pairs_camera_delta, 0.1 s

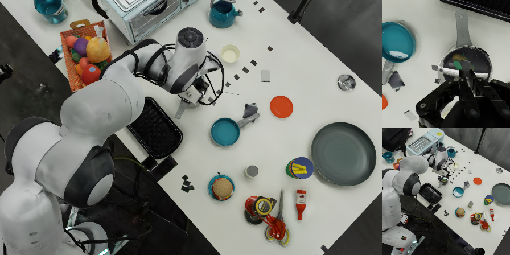R 5 -149 1117, 2 25 97, -85 -51 15, 12. Camera 1179, 0 -23 -97

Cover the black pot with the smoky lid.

position x=-2 y=-12 z=-8 rotation rx=+1.4 ry=-0.6 rz=+0.4 grip=-12
